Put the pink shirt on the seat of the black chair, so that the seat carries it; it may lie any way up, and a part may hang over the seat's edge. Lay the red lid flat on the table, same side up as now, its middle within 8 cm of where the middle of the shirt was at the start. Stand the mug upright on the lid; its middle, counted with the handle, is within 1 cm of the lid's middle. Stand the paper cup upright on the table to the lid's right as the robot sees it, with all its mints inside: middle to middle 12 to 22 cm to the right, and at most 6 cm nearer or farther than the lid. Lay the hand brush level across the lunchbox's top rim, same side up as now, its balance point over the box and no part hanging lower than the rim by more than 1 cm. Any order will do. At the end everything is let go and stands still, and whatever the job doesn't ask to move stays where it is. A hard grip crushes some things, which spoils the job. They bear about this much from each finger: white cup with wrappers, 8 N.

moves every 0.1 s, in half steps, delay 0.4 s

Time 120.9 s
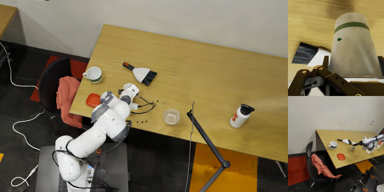C563 R472951492501578562400497506082e456826379

R423484498506470495500
R432490500508472496500
R449500504508478496500
R465506506508484496500
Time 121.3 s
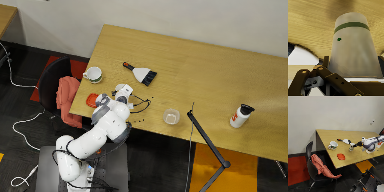C563 R456950490491578562401498488082e457825377

R481514511510488497500
R491520515510492497500
R496526518510494497500
R501528521510496497500
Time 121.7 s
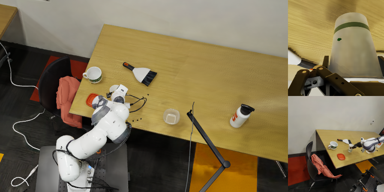C563 R447951488485578560403498477082e457825376

R503528525511496496500
R504528531512496494500
R505524529514496495505
R508522526514498495505
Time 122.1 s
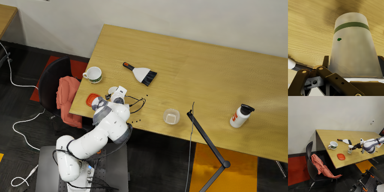C563 R444955486482579559403497475082e458827377

R511518519514498495500
R512516514515498494500
R512516507512498494500
R511514509511498496500
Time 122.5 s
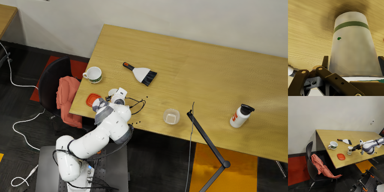C563 R444960485481579558403496474086e460830378

R511514506511498496500
R511512506512498497500
R511508506514498495500
R511506506514498495500
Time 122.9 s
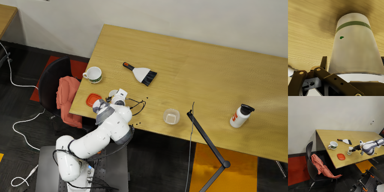C563 R445962485482579559403497474088e461832378

R509502507514498495500
R507500511514498495500
R509498512512500494500
R507498513512500494500
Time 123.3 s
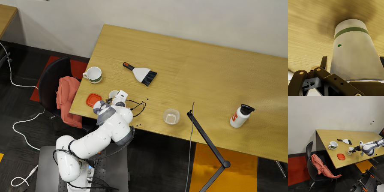C563 R445964483481579558404497474087e462834377

R506496515512498494500
R506496515512498494500
R505496514511498496500
R503498510508500499500
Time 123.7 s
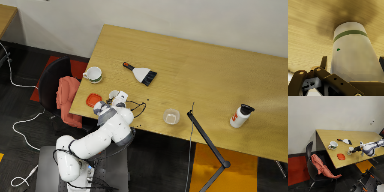C563 R445965482482579558404497474087e462835377

R502500507
R502500504
R502500504
R502500504
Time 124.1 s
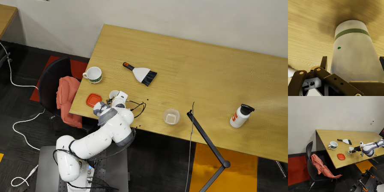C563 R446965483483577561404500473087e463836377

hold
hold
hold
hold
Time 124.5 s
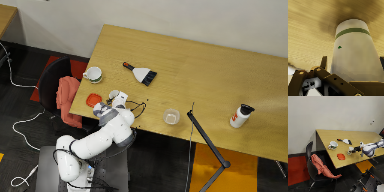C563 R446964483483576563404501473087e464837376

hold
hold
hold
hold
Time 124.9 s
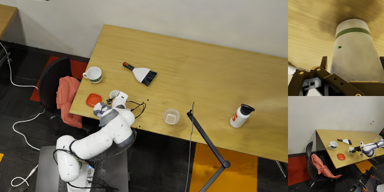C563 R446964484483576563404501474087e464837376

R501500483
R504500465
R508492451
R509484436
R508460425
R507438417
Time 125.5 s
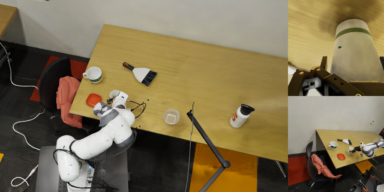C563 R447964484483575563404501474087e464838376

R498414418496496499500
R491398417491494495500
R462390455483488489500
R433388491474484485500
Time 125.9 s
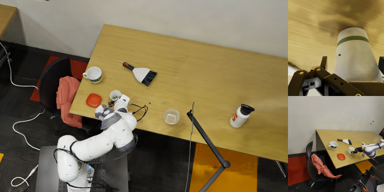C563 R450964478483575564403500474087e466837369

R415406518469484484500
R415422531468486483500
R424438532469490481500
R454458517477496484500
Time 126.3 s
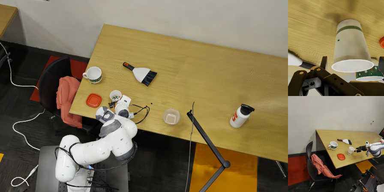C563 R450951472481575564404500471087e465828358

R460472525477496484500
R458482531477496484500
R447486545475494483500
R462488536481498485500
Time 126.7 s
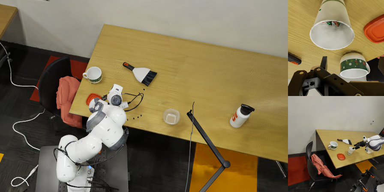C563 R438940479479582553408502460087e452814365

R460490542481496485460
R460494545479496484460
R454500553478494483460
R464496543484498485464
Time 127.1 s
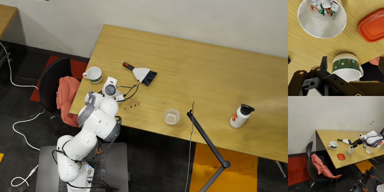C563 R431938484479587544411502454087e445809372

R459494549485496483474
R458498551484494482484
R452502559479492481494
R461500551485496486500
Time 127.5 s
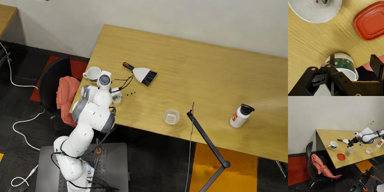C563 R423939491481592535415502448064e437809381

R455502558485496486500
R455508561485494486500
R448512571482492484500
R456508560487496487500
